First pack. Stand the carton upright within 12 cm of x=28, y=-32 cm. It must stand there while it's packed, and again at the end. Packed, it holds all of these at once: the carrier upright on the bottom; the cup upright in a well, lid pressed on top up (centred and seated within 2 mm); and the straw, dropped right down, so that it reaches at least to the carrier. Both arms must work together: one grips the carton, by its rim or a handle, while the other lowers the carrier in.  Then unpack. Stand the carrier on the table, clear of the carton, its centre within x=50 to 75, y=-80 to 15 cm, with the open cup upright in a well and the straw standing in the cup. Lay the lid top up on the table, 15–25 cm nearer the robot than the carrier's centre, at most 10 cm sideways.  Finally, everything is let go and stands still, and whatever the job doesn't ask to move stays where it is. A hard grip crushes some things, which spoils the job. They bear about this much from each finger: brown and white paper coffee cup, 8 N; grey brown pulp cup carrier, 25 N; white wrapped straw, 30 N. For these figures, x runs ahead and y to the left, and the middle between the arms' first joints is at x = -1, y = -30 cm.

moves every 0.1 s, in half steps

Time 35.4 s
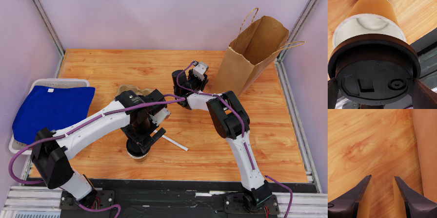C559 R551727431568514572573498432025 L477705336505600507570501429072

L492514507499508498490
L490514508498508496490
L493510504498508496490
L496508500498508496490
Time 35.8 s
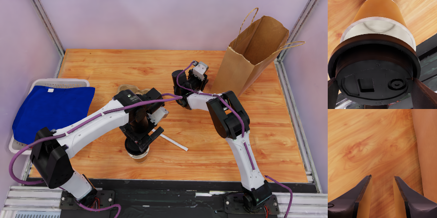C559 R551727431568514572573498432025 L476707338505600507570501429072

L503504496498508496490
L502504495498508496490
L502504495499506498490
L502504495499506498490
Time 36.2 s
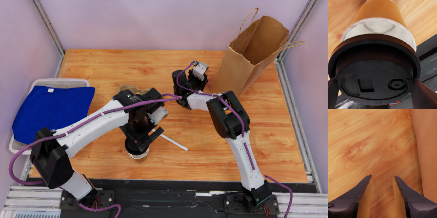C559 R551727431568514572573498432025 L476707338506600507569501428072

L502502495
L503502496
hold
hold
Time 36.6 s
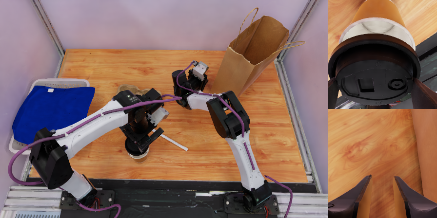C559 R551727431568514572573498432025 L476707338506600506568500426072

hold
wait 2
L499510498
L501522497
L501530497
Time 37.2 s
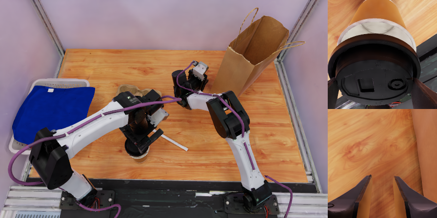C559 R551727431568514572573498432025 L475709337506600505568500426072

L504530500
L506528503
L509526504
L508518502
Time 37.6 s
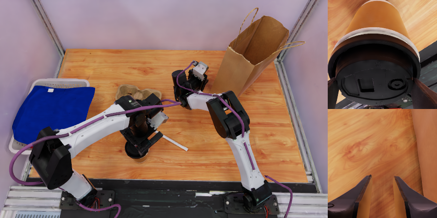C559 R551727431568514572573498432025 L475713337506600505568500426072

L506516503
L505516502
L502520499
L502522499
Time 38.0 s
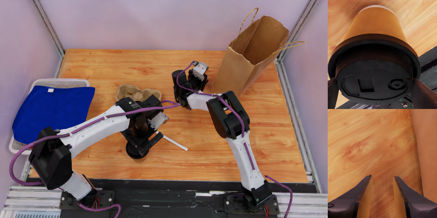C559 R551727431568514572573498432025 L475715337507600506568500426072

L503524501
L502526499
L502524499
L503524501
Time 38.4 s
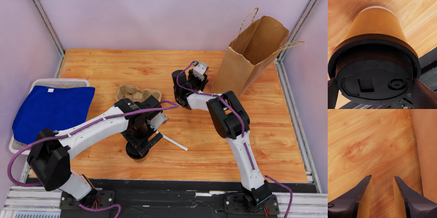C559 R551727431568514572573498432025 L475715337508599507568500426072

L503524501
L503524501
L503526501
L503526501
L503524501
L503524501
R511496492 L503514501
R522494481 L502502499
R532492471 L500484500
R538482465501496502500 L500468500
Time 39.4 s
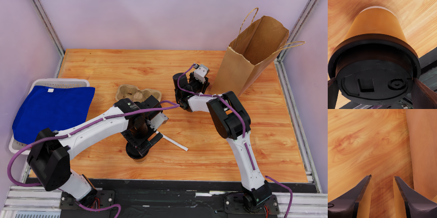C559 R553730427568515572573495432025 L475715337508599507568500426072

R537468471505494504500 L477458517
R535462476507490505500 L456454536496498502490
R529466482507490505500 L441464542
R529474482506488503500 L427472547497498504490
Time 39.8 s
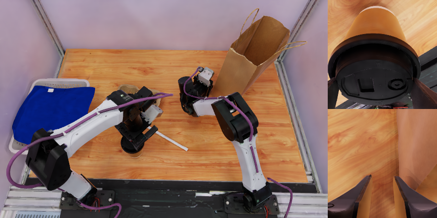C559 R556727422564516575576496435025 L470710342507600506570500428072

R529478482506488503500 L427480547
R529480477505486502500 L428482551500502500490
R523478488506488503500 L447484540
R525476487506488503500 L448484542
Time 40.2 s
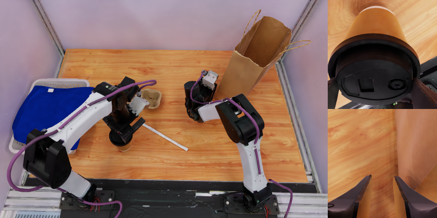C559 R559727418560516578580496440025 L459710349506600506571500430072

R526476486506488503500 L447486545
R532480476505486502500 L434486554499502498490
R528480485505490502500 L447490545
R532480480508486502500 L457514537
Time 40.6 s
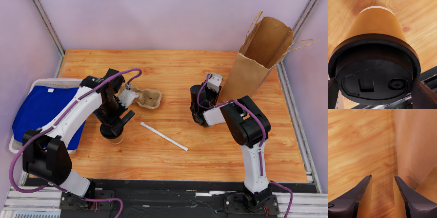C559 R562726415555517582583496445025 L450709355507599508572500431072

R537480475508482502500 L464536531496506500490
R548484462505478502500 L477544524496506500490
R552478465508476502500 L482550517
R547474470509474504500 L496536509
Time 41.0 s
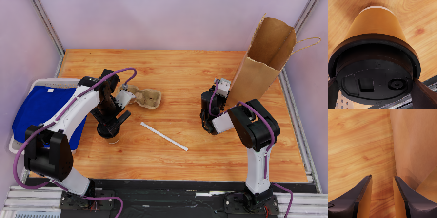C559 R569727408548518586587495452025 L446713358507600506571500429072

R545476471511472503500 L500522509
R541478475511472503500 L500512509
R537478480510474501500 L501512506
R528476485510478501500 L499512503
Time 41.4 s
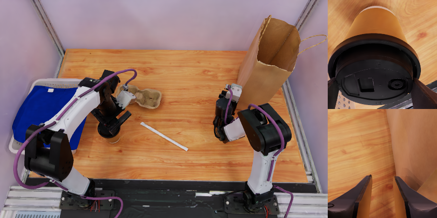C559 R576727403539519590592497461025 L446714359507599507570500428072

R519478489510482501500 L498512501
R513482491510488501500 L498510501
R513488491509492500500 L498506501
R511490492509494500500
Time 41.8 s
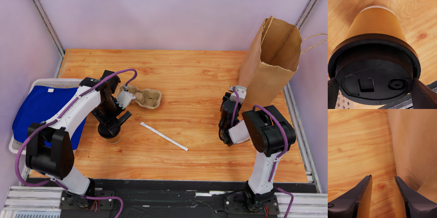C559 R578727401535518592594498465025 L446715359507600506570499429072

R516492491507496501500
R519494492507498501500
R522498490506498499500
R519498489
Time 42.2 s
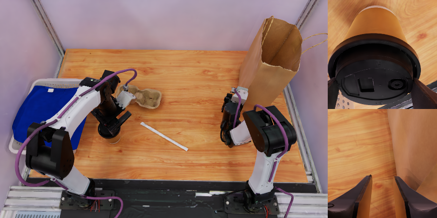C559 R579726401534517593594499466025 L446715359507600506570499429072

R514498492
R511500494
R509500495
R509502495
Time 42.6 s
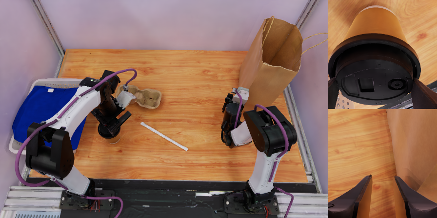C559 R580726401533516593594499466025 L446715359507600506570499429072

R510504492
R508504493
R505504497
R502504499
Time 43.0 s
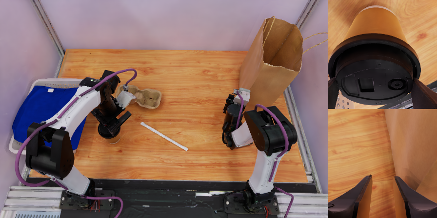C559 R581726400533514593594499467025 L446715359507600506570499429072

R502504499
R500504500
hold
hold
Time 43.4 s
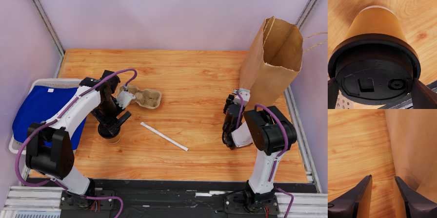C559 R581726400533515593594499467025 L446715359507600506570499429072

hold
hold
hold
R476484506 L500502500500498500514
R453466510 L500500500500498500509
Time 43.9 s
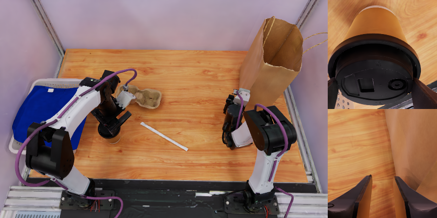C559 R580727400533516593594498467025 L446715359507600506570499429077

R449460514 L500500500500500500507
R444426519504506503500
R458404519506512503500
R467400516504518503500
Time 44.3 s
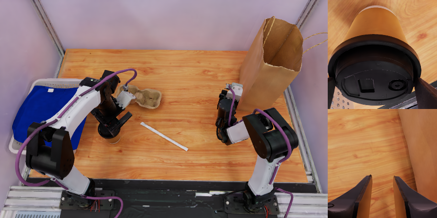C559 R572719403533515593594497467025 L446716359507600505570499429081

R478396510503520501500 L500488500
R491402505498524501500 L500476500
R501404497496526500500 L500462500
R504422495496522500500 L500460500
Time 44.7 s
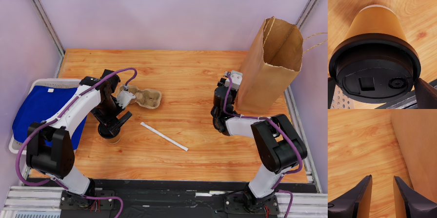C559 R571704405541513590591498458025 L446714359507600505570499429081

R502400495496524500500 L521428488504486498491
R502380495495530498500 L543402474505474497491
R498368496497530499500 L553404471505466497493
R500366491500530500500 L553422469506462499500
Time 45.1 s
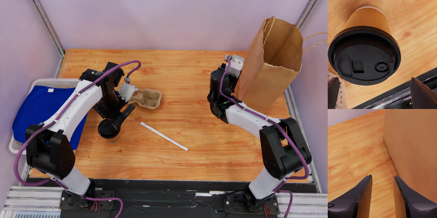C559 R570688408551513585586499448025 L452705359509599508576499435072

R506390481496528497500 L539446467503458501500
R509426479492524498500 L521460472504464503500
R507426480494522497500 L521464484506466503490
R508422482494524497500 L520470491506464503490
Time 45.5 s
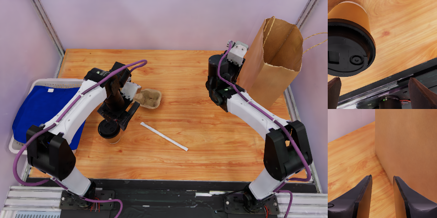C559 R571674408560513579580499440025 L458702356508599507585497447065

R506408485494524497500 L527472495508462502493
R502428487494520497500 L521476497508468502500
R508440486491522496514 L522482499506468503500
R515446485489524492514 L523488504507466505500
